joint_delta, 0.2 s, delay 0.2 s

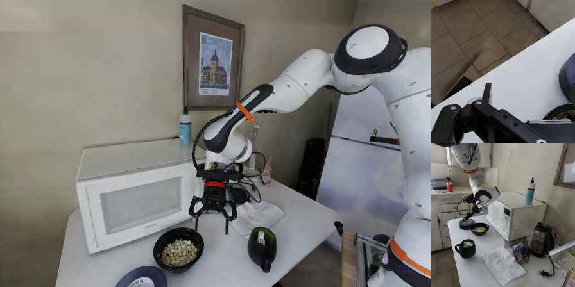R joints -29 29 37 -121 26 122 43, 462 202 193, -38 59 -71, 82 57 3, 88. Camera 210 545 606, 57 -77 -29, -80 -60 4

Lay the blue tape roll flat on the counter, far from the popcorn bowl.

R800552380573243695792500
